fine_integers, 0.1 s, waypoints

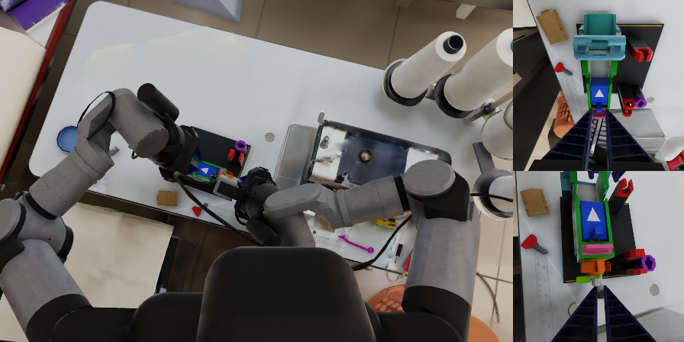R 317 38 82, 42 42 -81, 89 -38 26, 11. L 346 137 149, -7 -23 -97, 95 -32 1, 19. Camera 145 -1 1159, 18 0 -98, 0 -100 0
31733,3793,8174,-23460,-16919,-9343,1057,34647,13729,14935,24196,17385,-2863,1880

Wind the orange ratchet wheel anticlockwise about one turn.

31809,3780,8334,-23521,-16999,-9191,0,34610,13694,14918,24141,17478,-2883,2068
